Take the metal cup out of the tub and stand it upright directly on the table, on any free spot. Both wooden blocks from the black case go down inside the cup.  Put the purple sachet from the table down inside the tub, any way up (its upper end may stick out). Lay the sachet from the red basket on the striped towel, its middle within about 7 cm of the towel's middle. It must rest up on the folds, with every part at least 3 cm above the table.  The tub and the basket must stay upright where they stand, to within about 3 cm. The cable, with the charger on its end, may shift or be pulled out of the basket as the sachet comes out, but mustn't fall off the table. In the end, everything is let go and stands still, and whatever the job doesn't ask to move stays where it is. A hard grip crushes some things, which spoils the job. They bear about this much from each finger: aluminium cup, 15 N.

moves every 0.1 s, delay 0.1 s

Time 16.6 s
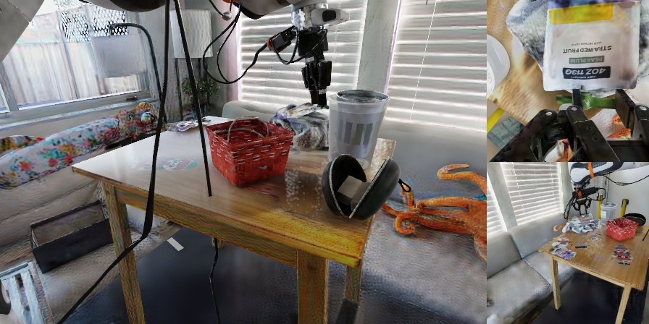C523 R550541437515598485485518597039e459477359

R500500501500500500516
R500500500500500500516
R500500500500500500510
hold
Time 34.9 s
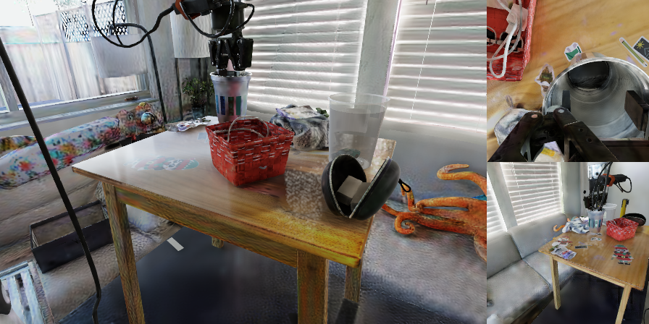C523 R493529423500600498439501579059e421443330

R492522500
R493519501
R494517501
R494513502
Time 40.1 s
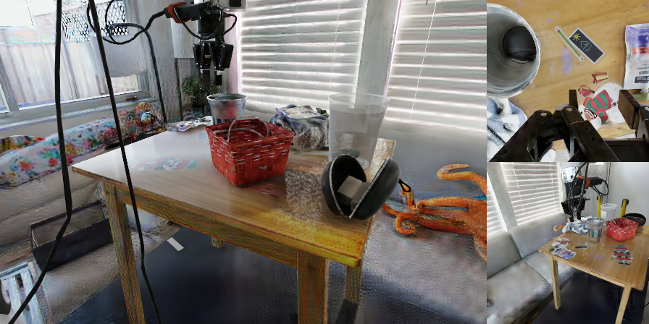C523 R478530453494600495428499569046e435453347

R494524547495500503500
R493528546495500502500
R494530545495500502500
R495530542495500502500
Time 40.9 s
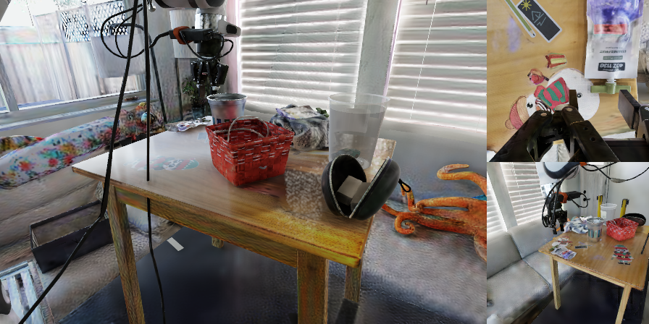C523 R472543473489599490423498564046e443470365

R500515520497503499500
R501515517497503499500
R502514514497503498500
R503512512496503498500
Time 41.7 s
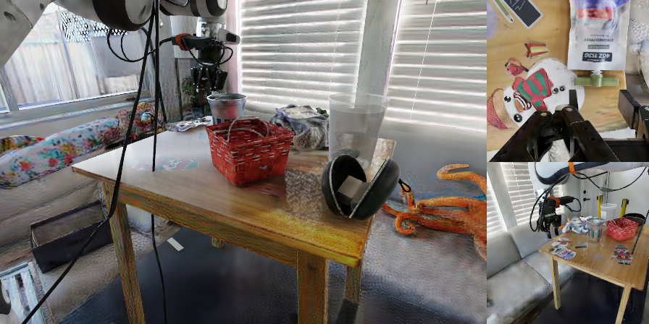C523 R470547479486598489422496563046e443479372

R504509506497503497500
R504507503497503497500
R505506502497503497500
R504506501497503497500
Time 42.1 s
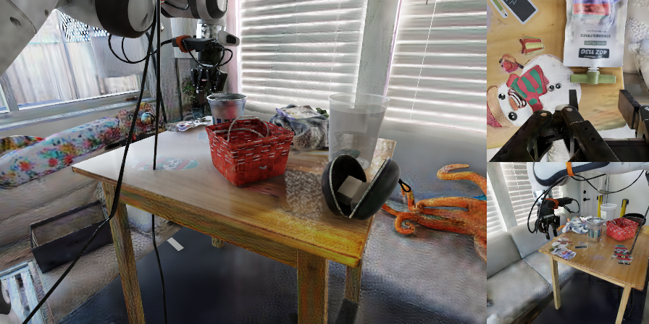C523 R470548481486598489422496563046e443481374

R504506501497503497500
R503505503497503497500
R502503503498502498500
R502500503
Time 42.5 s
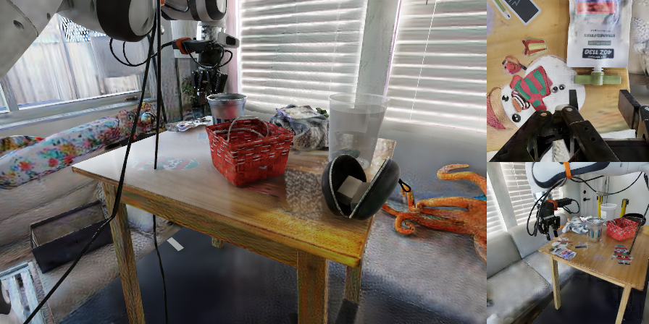C523 R470550480489598486423500564046e443482375

R502498502
R502498500
R502498499
hold
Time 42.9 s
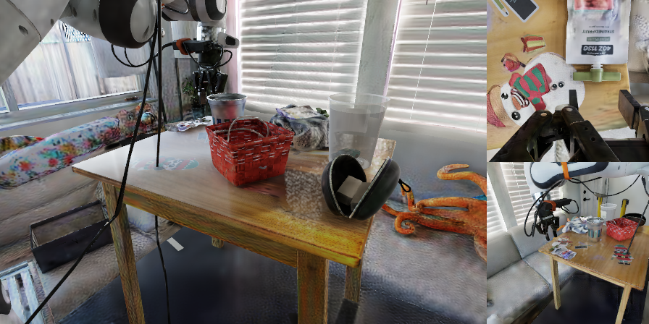C523 R471549481489598486424501565046e442484377

hold
hold
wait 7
R497506498500500501533
R494512497500500501533
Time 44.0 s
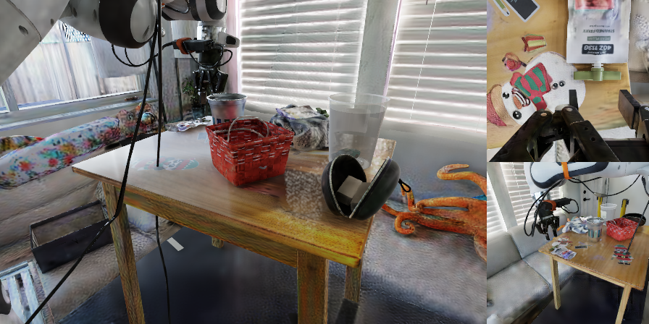C523 R471550481489598486424501565049e442484377

R492517497500500501530
R491518499500500501521
R490518499501501501512
R490516499
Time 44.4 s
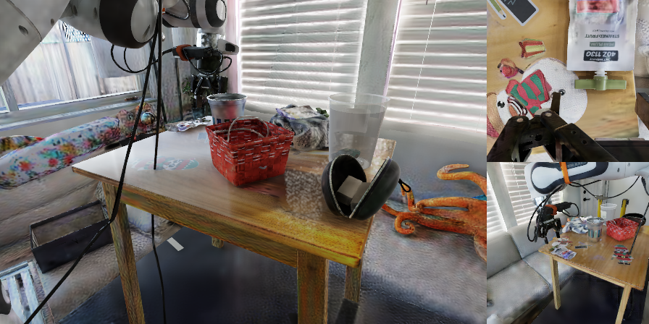C523 R469555480488598484423502564079e443484376

R492511500
R493508499
R493505498
R493504498
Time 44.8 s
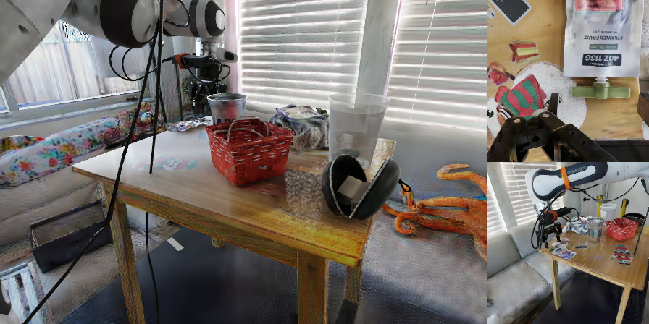C523 R469561480488598484423501564079e443484376

R494502499
R494502499
R494502499
R494503499
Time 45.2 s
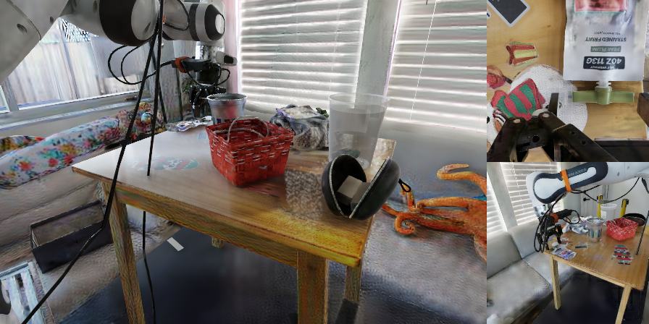C523 R468563479488598484423501564079e444483375

R494504499
R494501499
R494499500
R495496500
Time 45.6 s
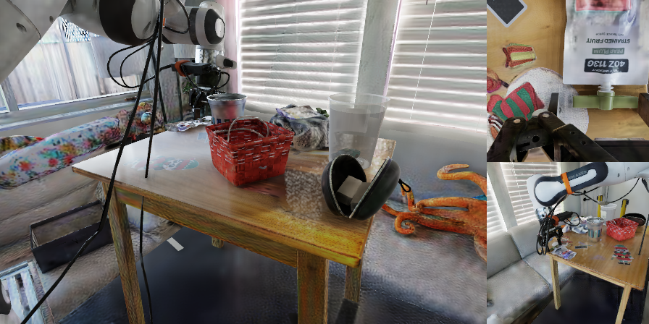C523 R468565479488598484423501564079e444483375

R495496501
R495496501
R495496501
R496496500
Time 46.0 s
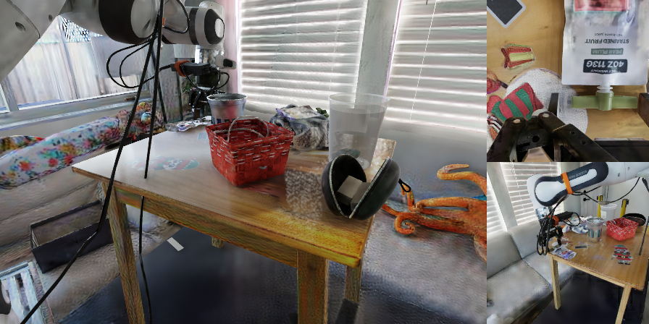C523 R467565479488598485424501564079e444482374

R497496499
R498498499
hold
hold
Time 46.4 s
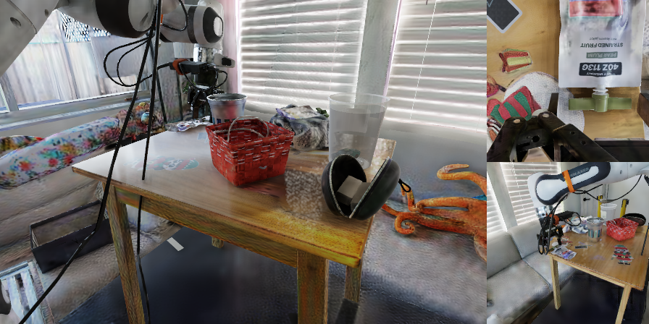C523 R467564479488598486424500565079e444480373

hold
hold
hold
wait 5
R501500502500500500460
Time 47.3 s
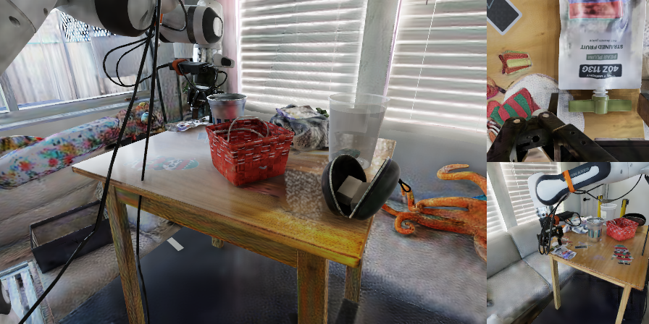C523 R466564478488598486424500565079e444480373

R501500502500500500460
R501500502500500500460
R501500502500500500460
R501501501500500500460
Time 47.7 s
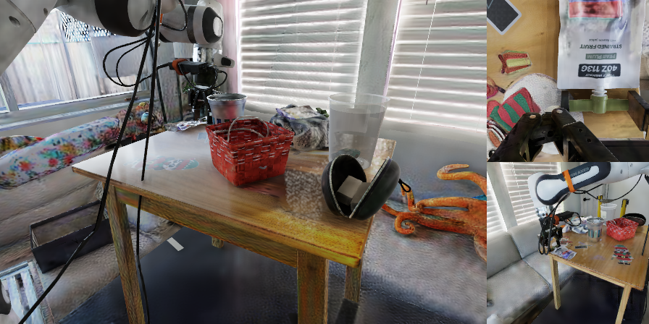C523 R466564479488598486424500565061e444480373

R501501501500500500460
R501501501500500500460
hold
hold
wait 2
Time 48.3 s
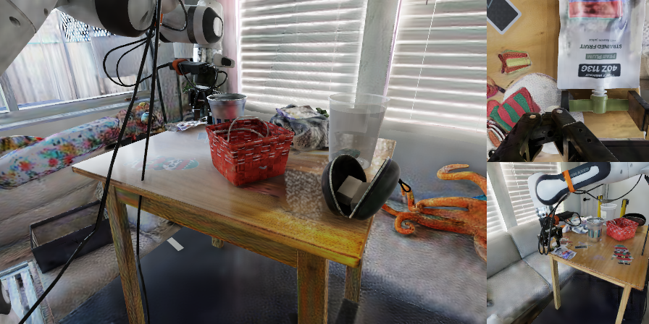C523 R466564479488598486424500565061e444480373

R501487501504499496490
R501475501509499493490
R502454498513499489490
R501438489514498486490
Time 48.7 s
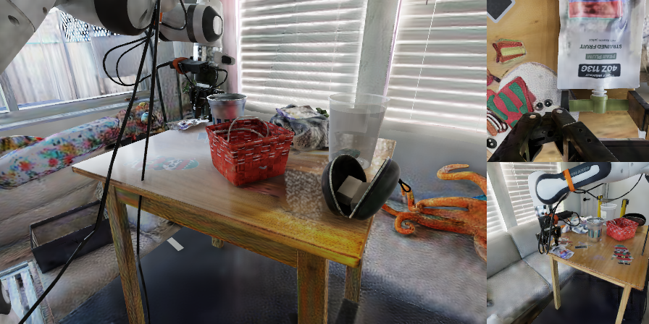C523 R468560483491599494424497565061e443476371

R502425481515498484490
R502420475515499482490
R503421471515499482490
R503424469515499482490
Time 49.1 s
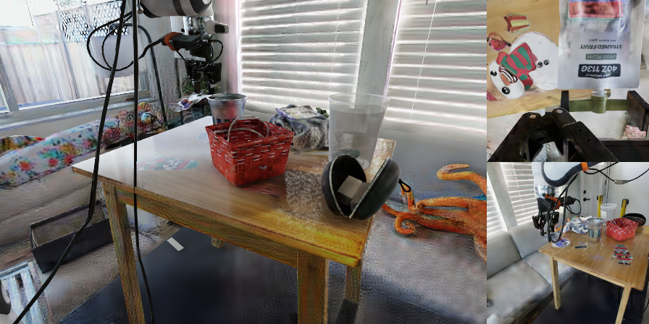C523 R469535485504599513423495563061e437462360

R510430464516499481490
R516435459516499481490
R528447449516499482490
R537457440515499483490
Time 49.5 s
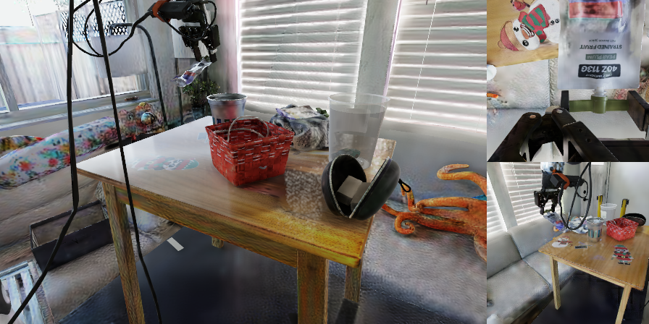C523 R474511482520592533422495563061e428450345

R540474437512499485490
R539485438509499487490
R535493442508498488490
R523498454505498491490
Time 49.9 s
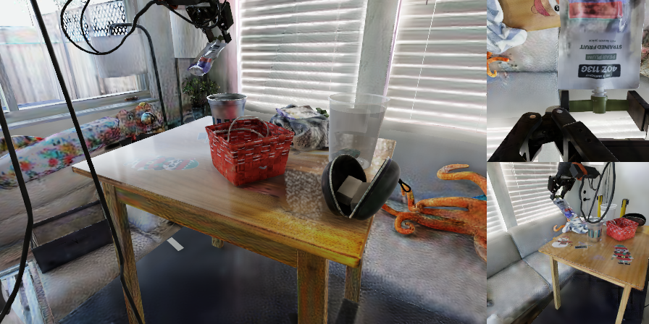C523 R488502470531584545422495562061e419443333

R522498456505498491490
R523496457505498491490
R528493455507498490490
R523495459505499492490
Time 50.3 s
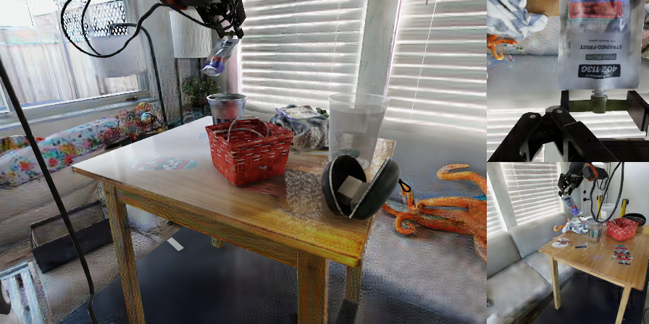C523 R496499462535578552421495561061e414442327

R524495458505499491490
R524495457505499491490
R528493455506499490490
R521496461505499492490
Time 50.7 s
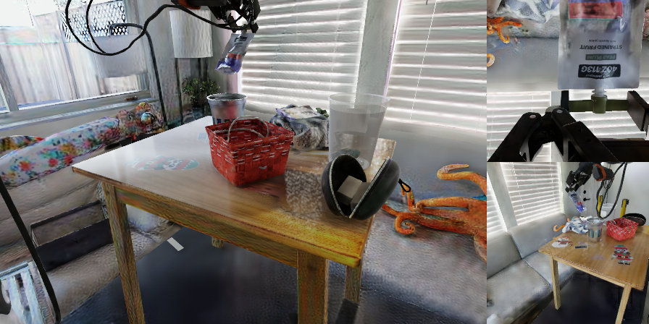C523 R506496454541571558421496561061e412441324

R520497461505499492490
R520498461505498492490
R525497458506498491490
R519499463504498492490
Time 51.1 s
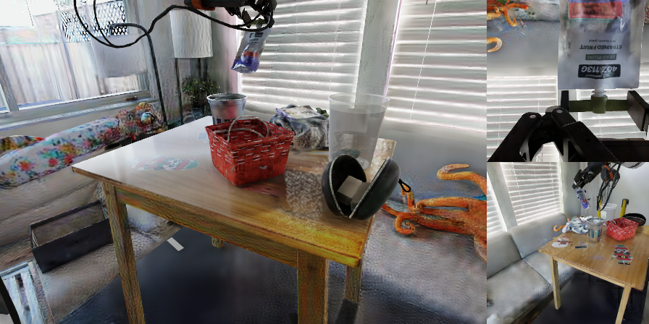C523 R515493446544564563420496560061e411440321

R520500463503499494490
R521501462502498495490
R525501460502498495490
R520501465501499495490
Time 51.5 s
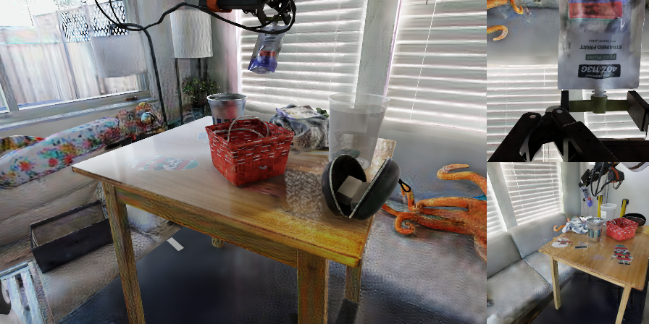C523 R524492438546559566420496560061e412440319

R521502465501499495490
R522502465502499495490
R527502463502498495490
R522501468501499495490
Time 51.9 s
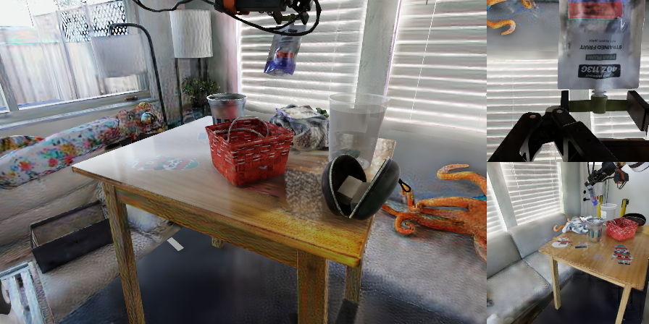C523 R532493429548556567420497560061e414440317

R524500469502499495490
R525500470502498496490
R530500467502498496490
R525501473501498496490
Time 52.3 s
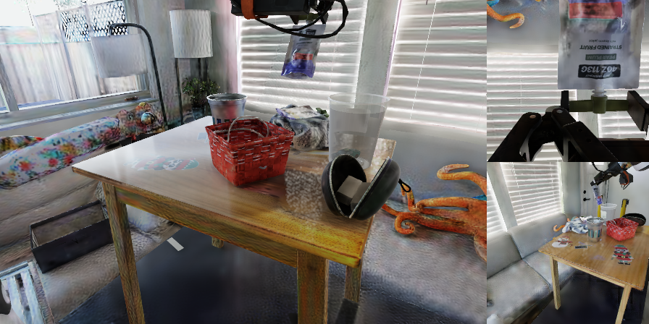C523 R541493420550553569420498560061e416440315

R528502473501498496490
R529503473502498496490
R533504472502498496490
R529504475501498497490
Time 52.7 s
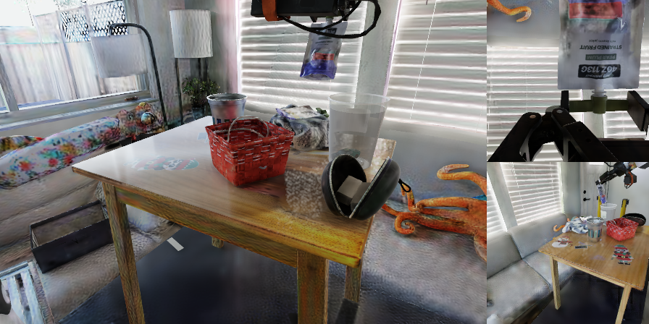C523 R549492412551549570420498560061e419441315

R526504477501498497490
R522504481501499497490
R520504482501499497490
R518504483
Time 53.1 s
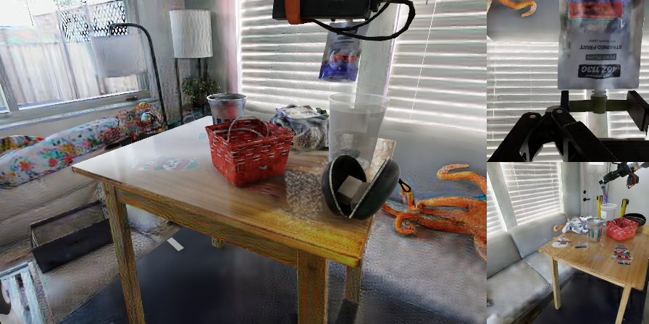C523 R556492407552547572419498559061e421441316

R516504484
R514504485
R512505486
R511505486500499498490
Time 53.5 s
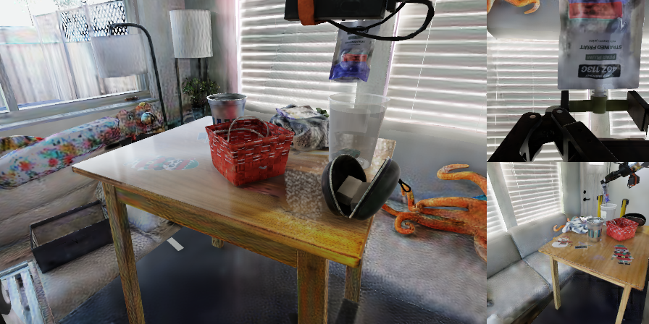C523 R559492405552546572419499559061e422441317

R511505486
R511505486
R509505487
R507505489
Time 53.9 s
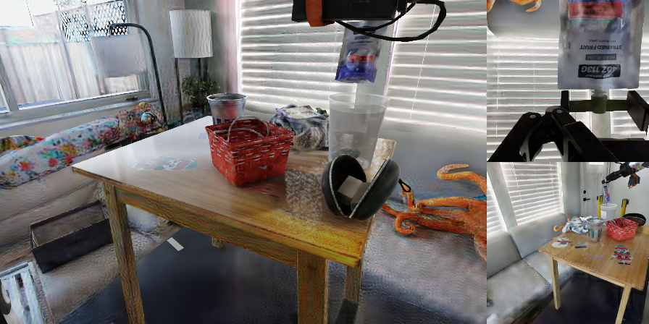C523 R562492403552545572419499559061e423441318

R505505491
R503505492
R503505492
R503505492
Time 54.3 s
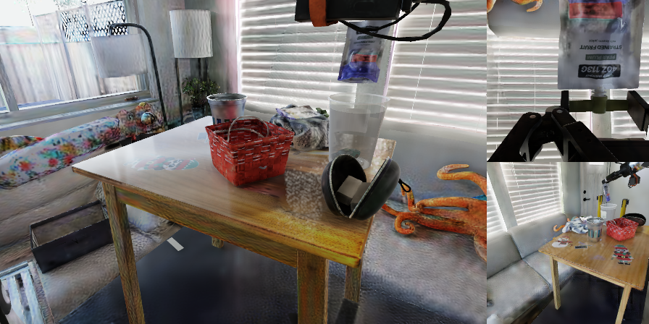C523 R562492402552545572419499559061e423442318

R502505492
R501504494
R499502497
R498502500
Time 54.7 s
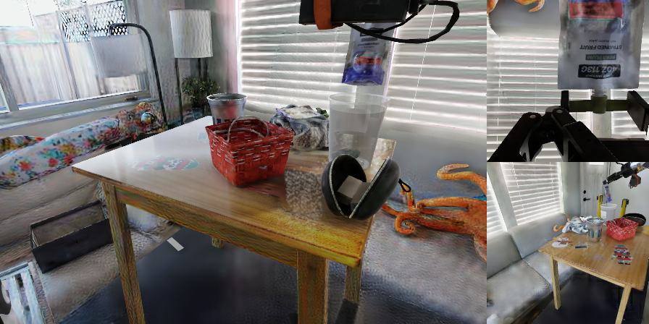C523 R564493400552545572419500558061e424442318

R497501501
R497501500
R497501500
R498501500
R498501500
R498501500
R498501500
R498500500
R498499501
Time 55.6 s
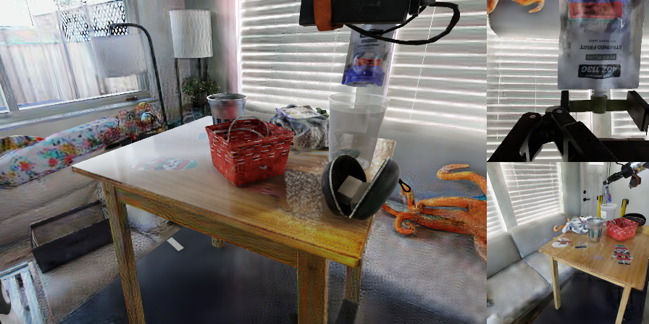C523 R563494400552545572419500558061e424442318

R498499501
R498499501
R498509500
R499519500
R499530500
R501538500
